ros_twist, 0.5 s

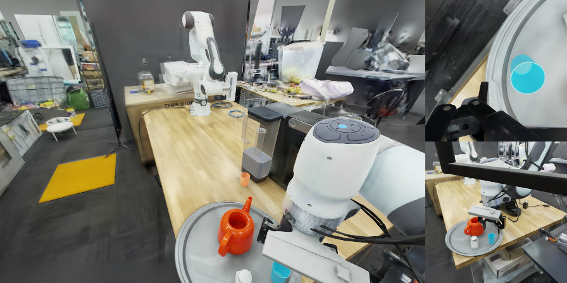R 306 426 92, 0 -1 -100, 81 59 -1, 82. Camera 204 675 531, 77 -40 -50, -45 -89 1

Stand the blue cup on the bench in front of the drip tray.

twist: {linear: {x: 0.000, y: 0.002, z: -0.081}, angular: {x: 0.00, y: 0.00, z: 0.00}}
gripper: {position: 0.081}
